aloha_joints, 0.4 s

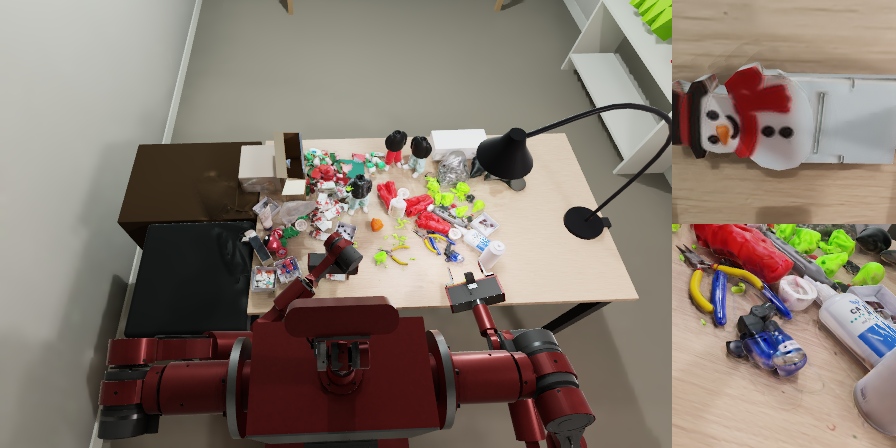R joints 72 -68 -83 -117 14 30 -10, 398 -432 98, 94 -1 -35, 10 -94 32, 92. L joints -104 -126 136 -73 16 107 -46, 423 -2 16, 6 -1 -100, -6 -100 1, 92. Camera -126 21 1292, 51 -3 -86, -4 -100 1
[-1.819, -2.200, 2.379, -1.281, 0.278, 1.865, -0.808, 1.00, 1.258, -1.181, -1.445, -2.035, 0.250, 0.525, -0.173, 1.00]

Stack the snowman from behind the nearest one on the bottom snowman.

[-1.855, -2.202, 2.377, -1.296, 0.257, 1.895, -0.755, 0.93, 1.258, -1.181, -1.445, -2.035, 0.250, 0.525, -0.173, 1.00]
